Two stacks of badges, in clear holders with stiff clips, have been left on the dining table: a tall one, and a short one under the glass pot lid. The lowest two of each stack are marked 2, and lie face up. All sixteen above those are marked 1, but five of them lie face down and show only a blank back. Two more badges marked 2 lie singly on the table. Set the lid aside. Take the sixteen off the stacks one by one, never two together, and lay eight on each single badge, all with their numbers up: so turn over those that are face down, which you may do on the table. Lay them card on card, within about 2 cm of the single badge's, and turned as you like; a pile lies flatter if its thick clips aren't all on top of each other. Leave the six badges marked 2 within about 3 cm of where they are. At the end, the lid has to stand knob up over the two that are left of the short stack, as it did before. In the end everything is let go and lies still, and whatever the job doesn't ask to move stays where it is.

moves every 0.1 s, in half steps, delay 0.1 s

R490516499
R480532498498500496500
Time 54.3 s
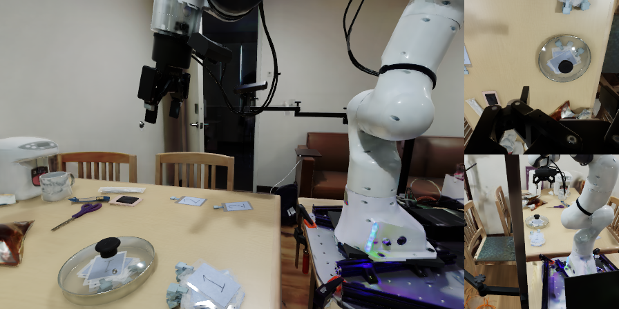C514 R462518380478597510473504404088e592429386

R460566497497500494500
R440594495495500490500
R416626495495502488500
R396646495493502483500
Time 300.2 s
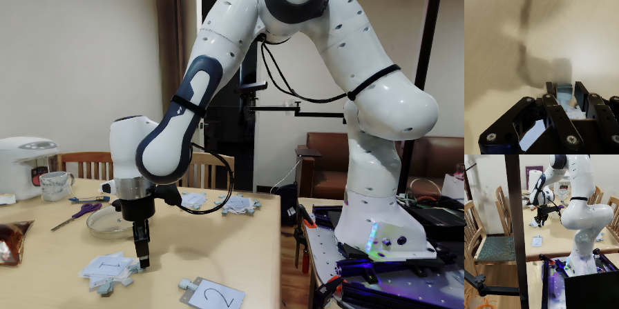C514 R446603379503600494537494407033e527456394

R498504496496498504500
hold
hold
hold
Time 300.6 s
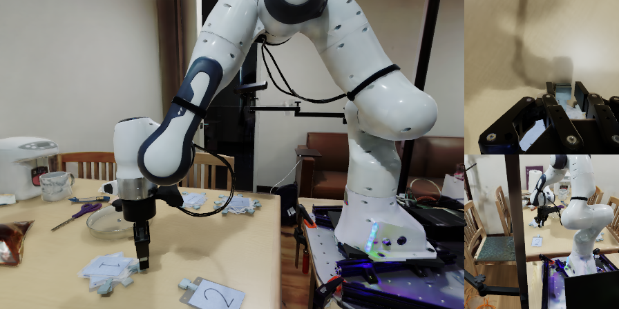C514 R446604379502600492538492408033e527456395

hold
hold
hold
hold
R500500500500500500467
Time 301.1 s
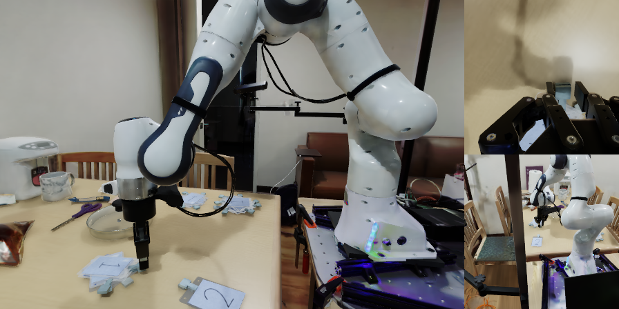C514 R446604379502600492538492408031e527456395

R500500500500500500467
R500500500500500500470
R500500500500500500479
R500500500500500500480
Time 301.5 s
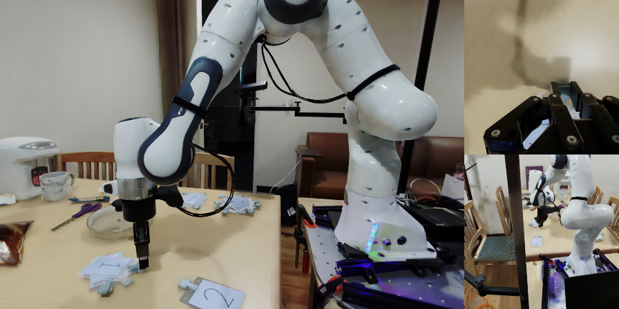C514 R446604379502600492538492408020e527456395

R500500500500500500480
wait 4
R500480500
R500462500
R505434516500504500490
R513410533500506498490
R537414581502514496490
R560424623504520494490
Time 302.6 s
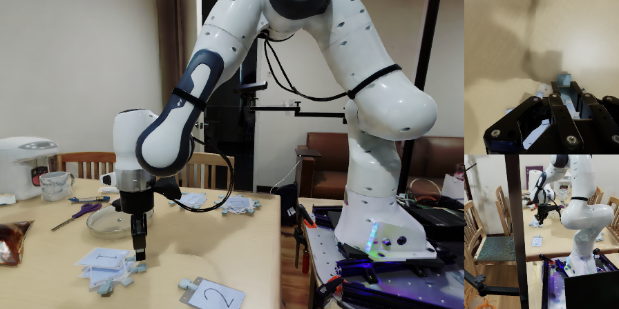C514 R444596382499600492535493407020e531452396

R579438659504526494490
R590448676507528493490
R591456678505530492490
R590462674504530494490
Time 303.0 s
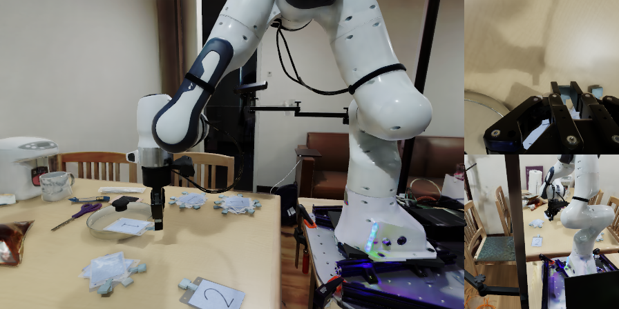C514 R452590407499600495521495402020e539446402

R588470670504530494490
R584480668504532494490
R582492667504532496490
R578502665504532496490
